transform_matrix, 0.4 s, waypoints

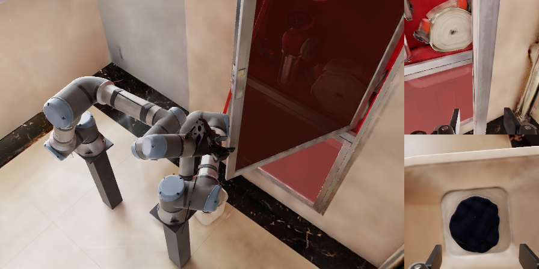R 335 -214 180, 3 12 -99, 97 -25 0, 87. L 138 -465 1151, 80 -38 -47, -43 -90 0, 53. Camera -538 -906 2253, 47 39 -79, 64 -77 0
right matrix: 0.244 0.969 0.028 0.335 0.962 -0.246 0.121 -0.214 0.124 -0.002 -0.992 0.180; gripper: 0.087
left matrix: 0.425 -0.428 0.798 0.138 -0.205 -0.904 -0.375 -0.465 0.881 -0.004 -0.472 1.151; gripper: 0.053

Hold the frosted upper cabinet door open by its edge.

right matrix: 0.257 0.966 0.030 0.329 0.959 -0.259 0.112 -0.216 0.116 0.000 -0.993 0.143
left matrix: 0.425 -0.430 0.796 0.159 -0.208 -0.903 -0.377 -0.475 0.881 -0.005 -0.473 1.137; gripper: 0.026
